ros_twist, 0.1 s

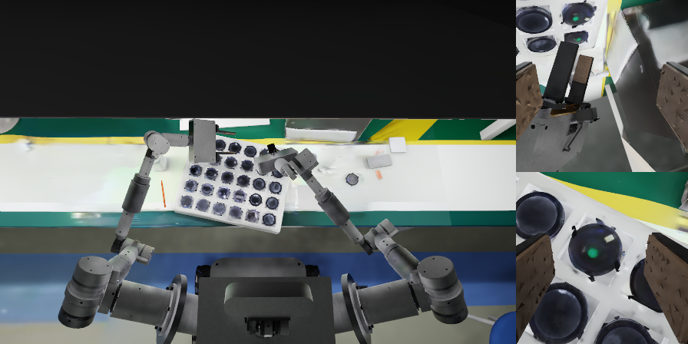R 519 -36 114, 54 17 -82, 30 -95 0, 51. L 529 107 195, 19 -82 -54, 95 1 31, 64. Camera 13 31 1369, 32 -2 -95, 0 -100 2

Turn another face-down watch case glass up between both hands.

right_twist: {linear: {x: 0.051, y: 0.004, z: -0.026}, angular: {x: 0.03, y: -0.05, z: 0.26}}
right_gripper: {position: 0.050}
left_twist: {linear: {x: 0.000, y: 0.000, z: 0.000}, angular: {x: 0.00, y: 0.00, z: 0.00}}
left_gripper: {position: 0.064}
